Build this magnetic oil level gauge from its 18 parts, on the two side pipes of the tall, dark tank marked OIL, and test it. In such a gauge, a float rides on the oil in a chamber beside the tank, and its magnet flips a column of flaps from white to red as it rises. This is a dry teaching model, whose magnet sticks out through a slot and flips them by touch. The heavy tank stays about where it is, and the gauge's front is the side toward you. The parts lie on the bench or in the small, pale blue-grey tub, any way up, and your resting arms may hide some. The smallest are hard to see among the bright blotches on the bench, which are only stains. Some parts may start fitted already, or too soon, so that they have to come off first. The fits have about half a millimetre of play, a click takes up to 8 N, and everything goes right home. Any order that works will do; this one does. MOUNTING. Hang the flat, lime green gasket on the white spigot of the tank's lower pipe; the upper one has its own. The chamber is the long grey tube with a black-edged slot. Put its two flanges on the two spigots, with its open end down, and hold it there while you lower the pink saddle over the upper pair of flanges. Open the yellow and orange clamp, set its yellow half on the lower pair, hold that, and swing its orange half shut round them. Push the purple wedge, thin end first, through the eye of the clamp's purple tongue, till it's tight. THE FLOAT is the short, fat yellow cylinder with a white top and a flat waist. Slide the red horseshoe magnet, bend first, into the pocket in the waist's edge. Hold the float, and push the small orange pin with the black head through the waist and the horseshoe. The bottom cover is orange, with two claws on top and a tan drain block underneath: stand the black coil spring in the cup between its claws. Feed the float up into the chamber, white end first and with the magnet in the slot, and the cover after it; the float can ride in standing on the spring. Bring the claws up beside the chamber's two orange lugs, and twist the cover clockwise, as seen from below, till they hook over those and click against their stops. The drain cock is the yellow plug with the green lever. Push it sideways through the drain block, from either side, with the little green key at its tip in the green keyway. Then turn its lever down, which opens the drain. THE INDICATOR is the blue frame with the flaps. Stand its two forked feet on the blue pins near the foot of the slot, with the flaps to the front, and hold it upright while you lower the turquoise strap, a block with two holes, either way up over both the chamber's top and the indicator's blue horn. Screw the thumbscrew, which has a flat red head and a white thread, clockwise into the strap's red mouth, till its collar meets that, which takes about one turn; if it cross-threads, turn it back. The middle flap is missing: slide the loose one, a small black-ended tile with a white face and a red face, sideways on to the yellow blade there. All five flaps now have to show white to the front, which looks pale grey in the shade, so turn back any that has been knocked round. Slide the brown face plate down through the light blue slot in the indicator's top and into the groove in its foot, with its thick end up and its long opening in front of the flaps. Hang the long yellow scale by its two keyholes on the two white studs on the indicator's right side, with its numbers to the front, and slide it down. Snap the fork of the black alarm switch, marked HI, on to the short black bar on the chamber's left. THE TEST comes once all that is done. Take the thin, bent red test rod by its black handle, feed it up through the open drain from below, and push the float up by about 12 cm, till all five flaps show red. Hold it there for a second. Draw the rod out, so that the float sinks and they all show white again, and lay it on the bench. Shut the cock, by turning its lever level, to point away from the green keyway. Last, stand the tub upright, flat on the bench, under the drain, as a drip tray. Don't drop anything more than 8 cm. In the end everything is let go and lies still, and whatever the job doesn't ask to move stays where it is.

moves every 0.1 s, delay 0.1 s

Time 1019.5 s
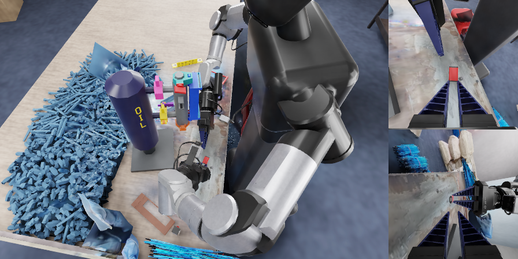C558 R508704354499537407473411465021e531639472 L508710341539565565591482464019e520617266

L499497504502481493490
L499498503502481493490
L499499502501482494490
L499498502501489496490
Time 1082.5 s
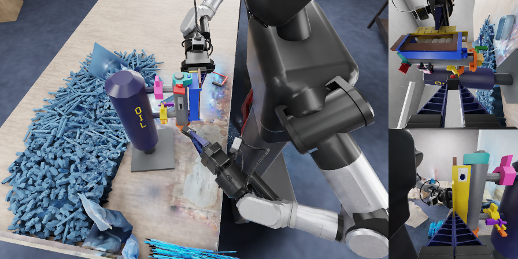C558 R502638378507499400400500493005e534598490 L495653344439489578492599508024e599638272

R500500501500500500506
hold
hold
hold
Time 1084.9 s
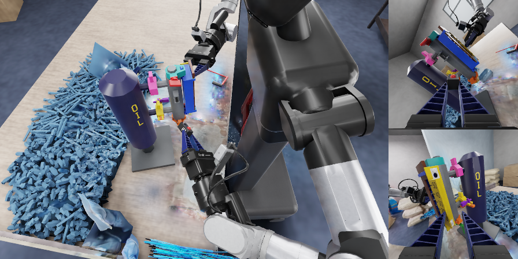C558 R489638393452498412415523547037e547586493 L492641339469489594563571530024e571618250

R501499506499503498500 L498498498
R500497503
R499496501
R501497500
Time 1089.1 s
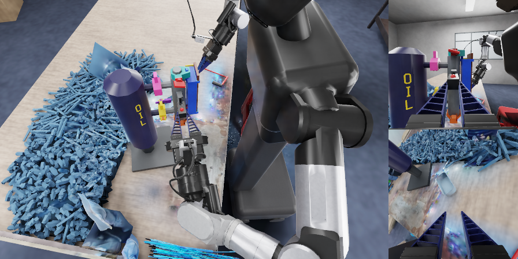C558 R502690455442570460487541590034e549571490 L488629348484466592598500517024e554625253

R519521514503508483500
R519520511502508483500
R518517509503507484500
R517516508503507484500
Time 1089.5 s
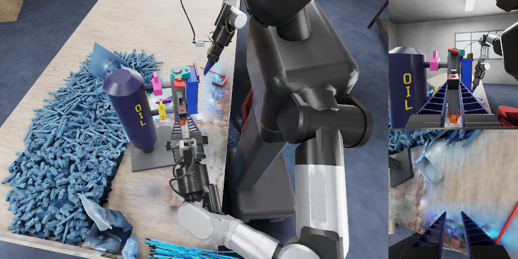C558 R511699461457585470508537593034e549571490 L488629348484466593598500517024e554625253

R517514504502507483500
R516514504503507483500
R515512503503507484500
R515510501503507484500
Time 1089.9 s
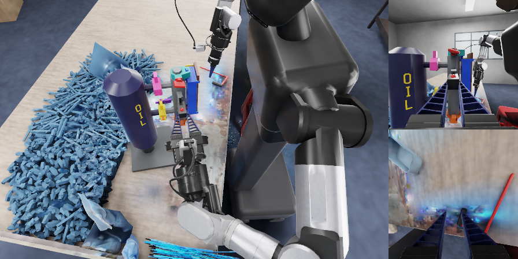C558 R520705463478595477527528592034e548573490 L488629348484466593598500517024e554625253

R514508500503507483500
R512506499503507484500
R505503499502504491500
R505502499502503492500
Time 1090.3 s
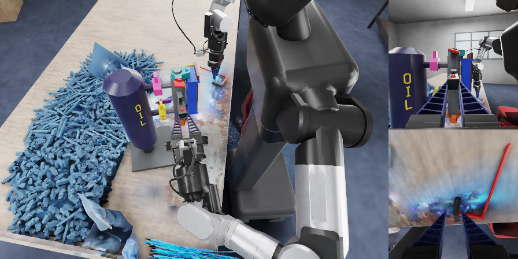C558 R525708463496598482539518590034e548578492 L488629348484466593598500517024e554625253

R509502499503504489500
R506502498502504490500
R502503498501503495500
R501504499501502497500
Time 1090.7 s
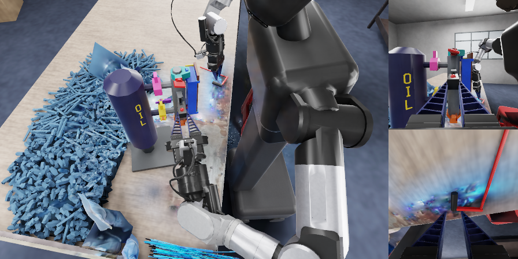C558 R529709463509599486546509588034e547583493 L488629348484466593598500517024e554625253

R502505499
R501505499500501498500
R502505499501501497500
R501504499
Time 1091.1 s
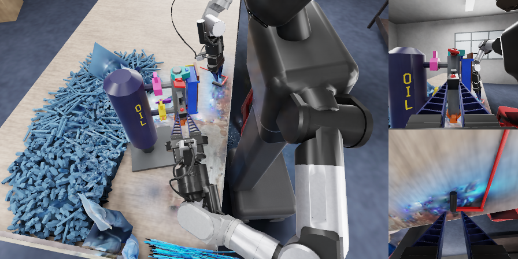C558 R530711463512598486547507588034e547585493 L488629348484466593598500517024e554625253

R499502499
hold
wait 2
L500499502499499501490
L500498505
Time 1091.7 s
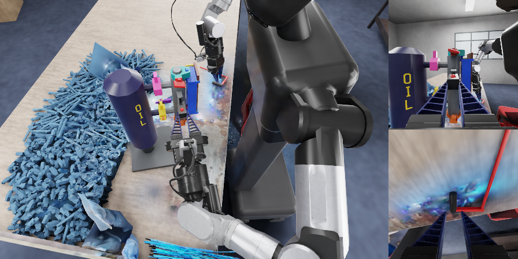C558 R530711462513598487547506588034e547587493 L488629349483466593598500518024e554625253

L501497506498499502490
L501498504
L501499503
L500500503
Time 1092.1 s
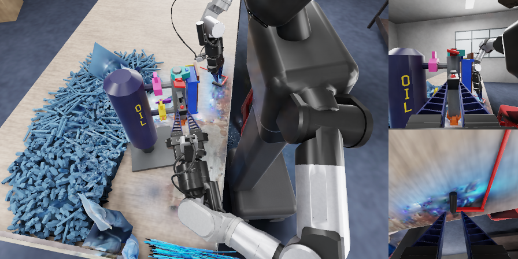C558 R530711462513598487547506588034e547587493 L488629350483467593598501518024e554625253

L500499505
L500499505
L500500505
L500500505
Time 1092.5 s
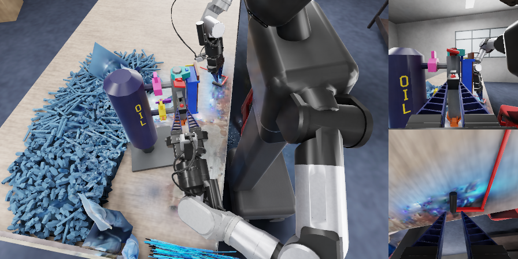C558 R530711462513598487547506588034e547587493 L488629352483468593598501519024e553625253

L500499506
L499499506
L499499506
L499500505
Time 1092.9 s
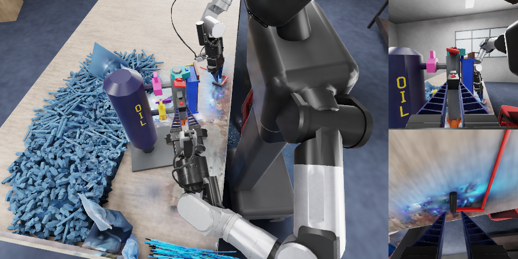C558 R530711462513598487547506588034e547587493 L488629354483468593598502519024e553626254

L500500504
L501499503
L501499502
hold
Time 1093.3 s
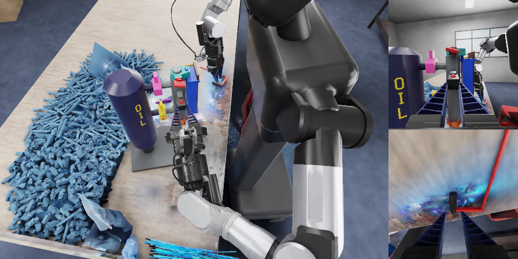C558 R530711462513598487547506588034e547587493 L488629355483468593598502519024e552627254

hold
hold
R499507499500501500500
R499512499
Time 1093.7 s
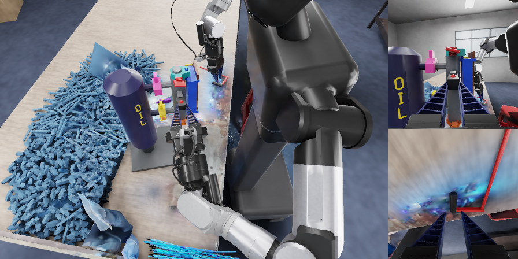C558 R530712462512598487548506588034e547588493 L488629355483468593598502519024e552627254

R500512499500502500500 L500500501
R501507500
R502506500
R502507499
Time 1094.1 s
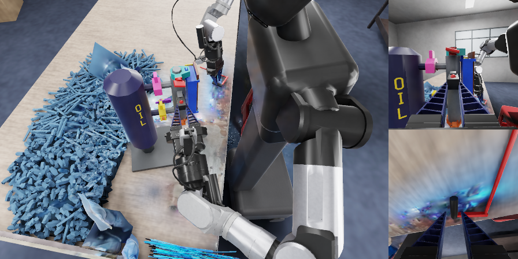C558 R529716462512598487549506587034e547592494 L488629355483468593598502519024e552627254

R502507499
R502506499
R503506500
R503506499
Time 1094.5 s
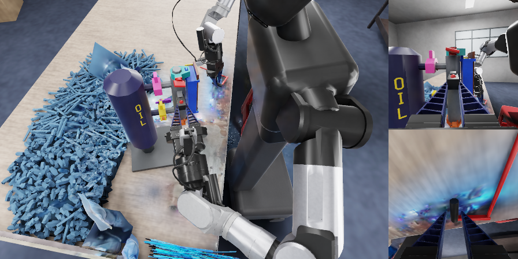C558 R530719461512598487549506587034e547594494 L488629355483468593598502519024e552627254

R502504500
R502502500500500499466
R502500500500500499466
R501500500499500500480
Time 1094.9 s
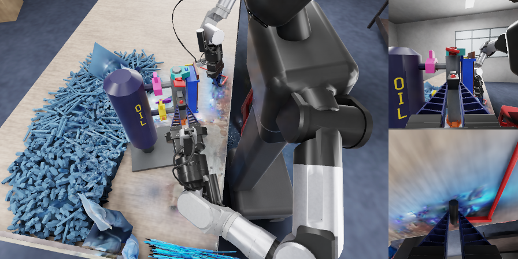C558 R530720461512598487550505587018e547596494 L488629355483468593598502519024e552627254

R501500500500500500483
R501500501500500500483
R501500499500500500483
hold
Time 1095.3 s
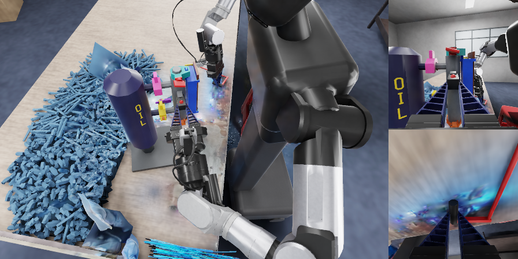C558 R530720461512598487550506587018e547596494 L488629355483468593598502519024e552627254

hold
hold
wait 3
L500500501500500500514
L500500501500500500509
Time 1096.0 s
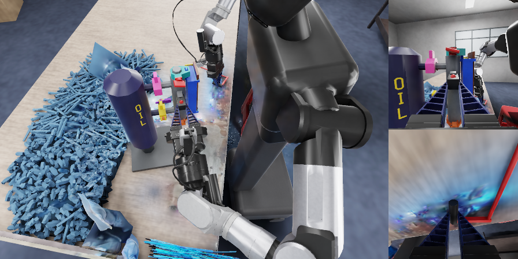C558 R530720461512598487550506587018e547596494 L488629355483468593598502519025e552627254

L500500500500500500507
hold
hold
hold
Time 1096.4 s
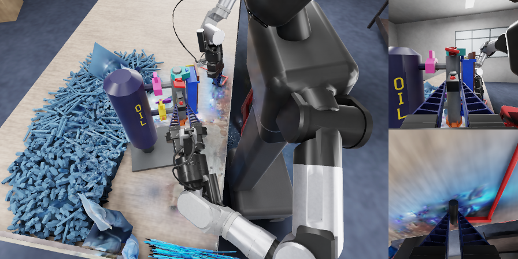C558 R530720461512598487550506587018e547595494 L488629355483468593598502519033e553627254

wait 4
R500489500499499500490 L502504490
R500478500499498501490 L504507479
R499480498497491506490 L502510475499499502500
R500486493493486509490 L501509477498499505500
R502488488492486508490 L499510484496498512500
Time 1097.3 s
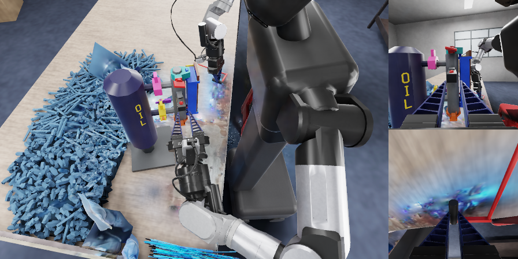C558 R529713461507598484541512590018e547587493 L490631348484467593598504518033e555626253

R502488484493486508490 L497511490495498517500
R501489477492486510490 L494513495495498518500
R502490473491486510490 L491514497495498518500
R502491469491487510490 L489516499495498518500
